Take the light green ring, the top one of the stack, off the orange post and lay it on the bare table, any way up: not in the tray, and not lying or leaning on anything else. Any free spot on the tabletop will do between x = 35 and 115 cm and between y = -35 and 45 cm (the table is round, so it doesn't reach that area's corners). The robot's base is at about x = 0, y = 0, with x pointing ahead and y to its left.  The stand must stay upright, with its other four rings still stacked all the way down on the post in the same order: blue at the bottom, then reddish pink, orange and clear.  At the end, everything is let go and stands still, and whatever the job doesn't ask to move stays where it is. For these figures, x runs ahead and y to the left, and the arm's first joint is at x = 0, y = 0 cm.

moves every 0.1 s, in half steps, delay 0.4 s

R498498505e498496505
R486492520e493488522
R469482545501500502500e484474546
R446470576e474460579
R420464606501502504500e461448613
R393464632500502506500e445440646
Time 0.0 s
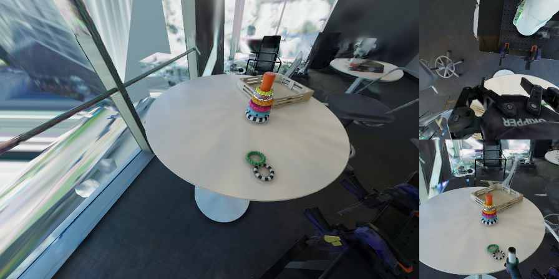C546 R640518310519598499420515443088e661441197

R370472655500504506500e429442675
R348486671498504507500e414450697
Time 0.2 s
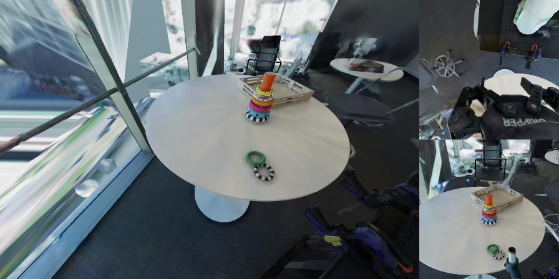C546 R638517314519598501420516442088e660440199

R328504682496502508500e401466714
R310524684495502510500e389488723
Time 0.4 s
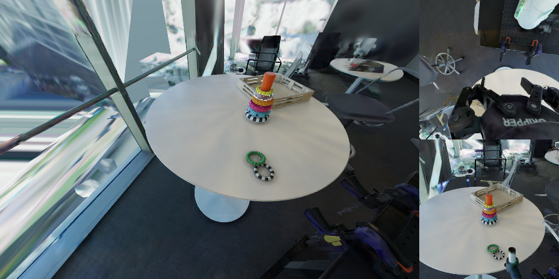C546 R632514321517598503420516442088e658437206

R299544682495502510500e382510721
R352538634496502508500e409518665
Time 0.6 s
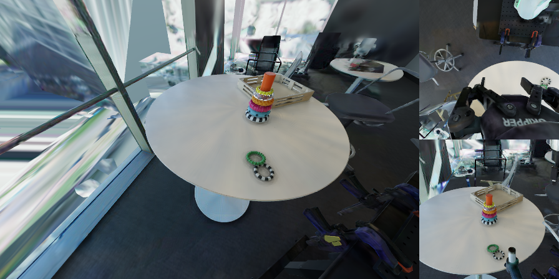C546 R623512331515599504419515443088e653433217

R348548625496502508500e410534656
R344558618496502512500e411550647
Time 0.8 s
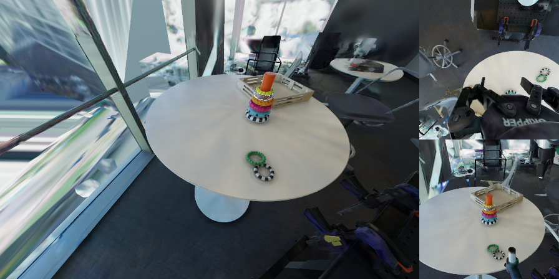C546 R610513343513599504419513442088e647431230

R325568618496502514500e405564647
R320582609496502514500e400578645
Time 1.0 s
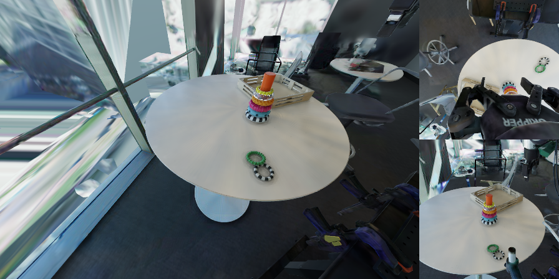C546 R597517354511599503419511442088e640431243

R330590597496502512500e404586633
R355586582496502512500e416584612
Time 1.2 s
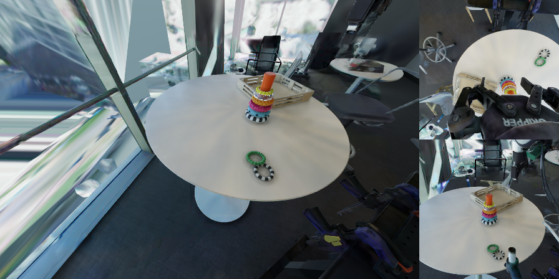C546 R587521361509600503419509442088e634434254

R383568566497504510500e435574586
R418540550499504509500e455556560
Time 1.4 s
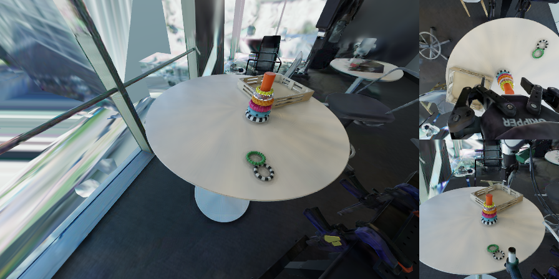C546 R574527368506600502419506441088e627438263

R448514533500504506500e475534536
R469496521
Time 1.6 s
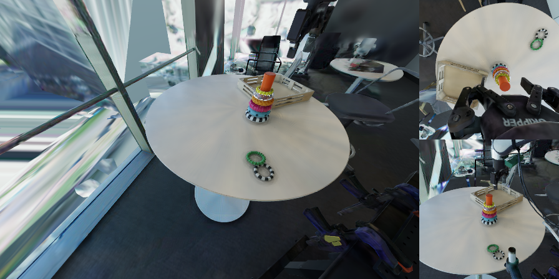C546 R563535373503600501419503441088e621443271

R481486513
R486486509
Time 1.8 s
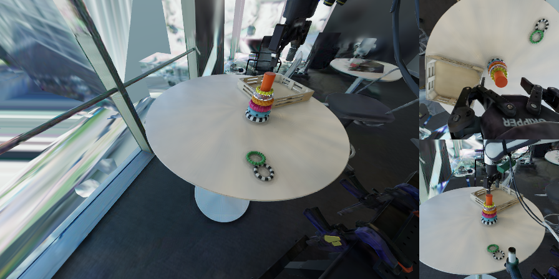C546 R557541376502600500419502441088e617447276

R487488506
R491494503
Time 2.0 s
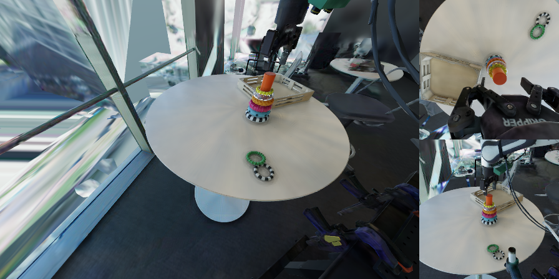C546 R555542378502600500419501441088e616449278

R494498500
hold
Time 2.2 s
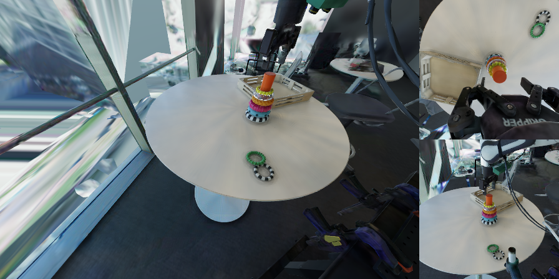C546 R554541379501600501419501441088e616450278

hold
R503500497
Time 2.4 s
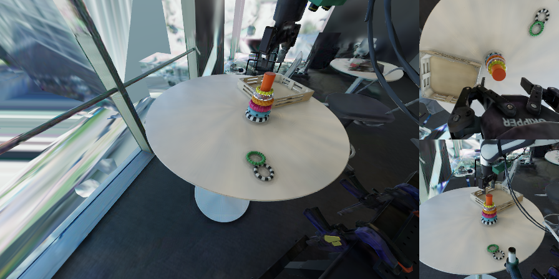C546 R553540379500600501419500442088e616450278

R504498499
R504498499
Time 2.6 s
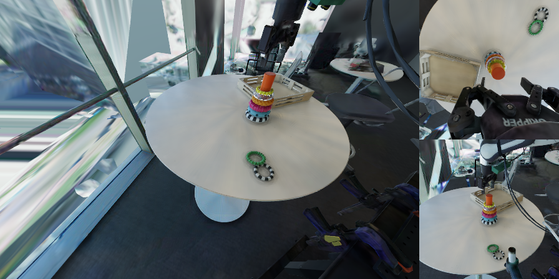C546 R553540380499600501418500442088e615450279

hold
hold
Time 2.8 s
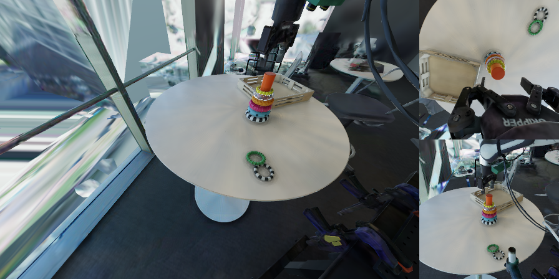C546 R553540379500600500418500442088e615450279

hold
hold
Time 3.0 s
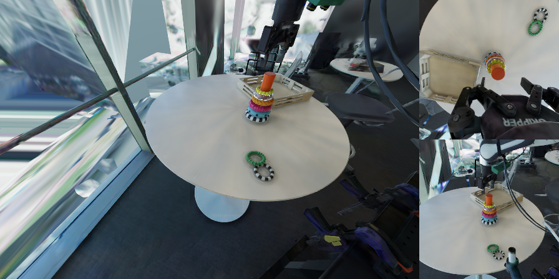C546 R553540379500600500418500442088e615450279

R506508498
R512514498
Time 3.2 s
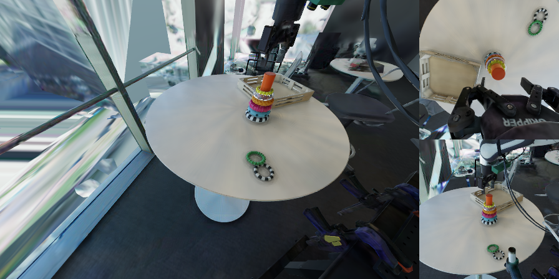C546 R553540379500600500418500443088e616450279

R515538499
R516560499
R513576500
R507580502
R504572501
R503560501505496502500
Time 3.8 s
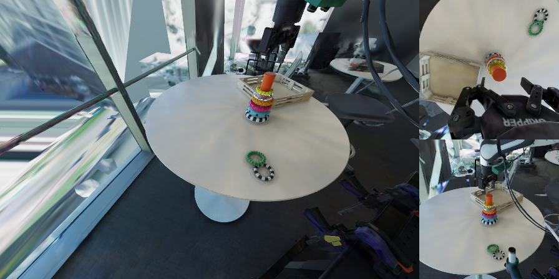C546 R555543379501600499418500443088e615451280

R501548502505496502500
R501538502505496502500
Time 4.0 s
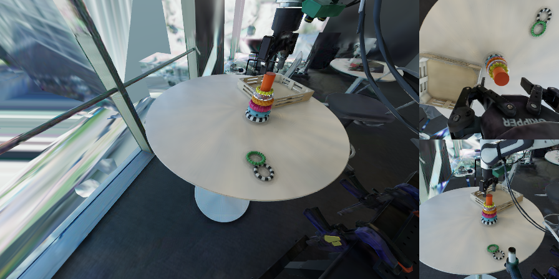C546 R555549379501600498418500443088e615452281

R501530502505496502500
R501526502505496502500
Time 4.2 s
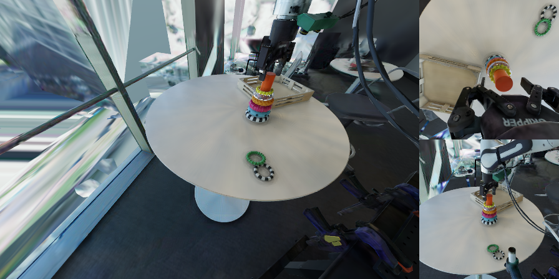C546 R555554379501600498418500443088e614453282

R501524502505496502500
R501524502505496502500
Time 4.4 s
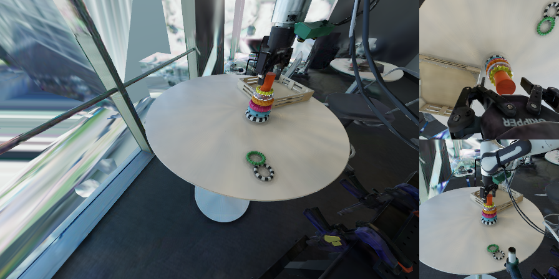C546 R555557379501600498418500443088e614454282

R501524502505496502500
R501520502505496502500
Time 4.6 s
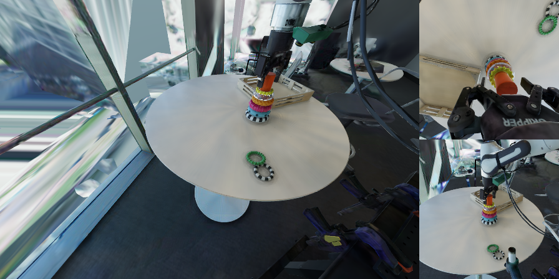C546 R555558379501600498418500443088e614454283

R501516502505496502500
R501512502505496502500
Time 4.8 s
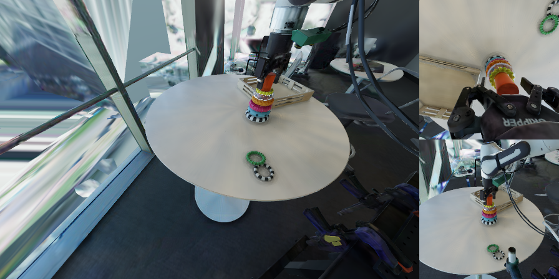C546 R556560379501600498418500443088e614455283

R501508502505496502500
R501506502505496502500
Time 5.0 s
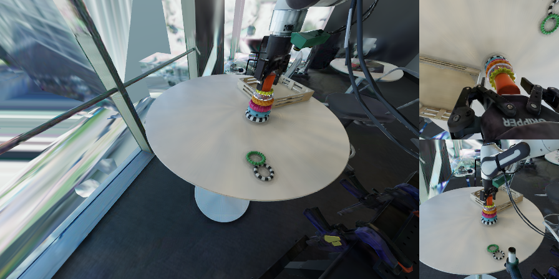C546 R556561379501600498418500443088e613455283

R501506502505496502500
R502506499
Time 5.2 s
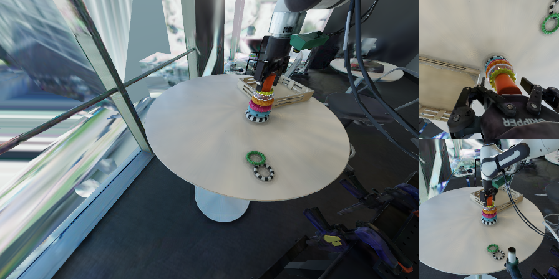C546 R556562379501600498418500443088e613455284

R503502497
R503498497
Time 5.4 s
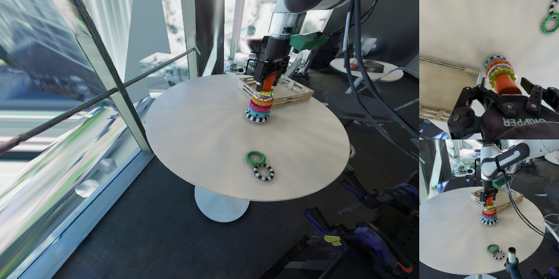C546 R555562379501600498418500443088e613455284

R504498494
R504498494
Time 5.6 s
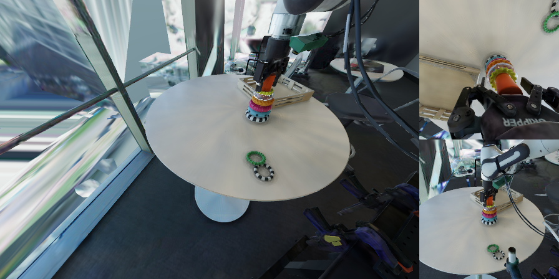C546 R555563380500600499418500443088e613455284

R504498494
R503498497
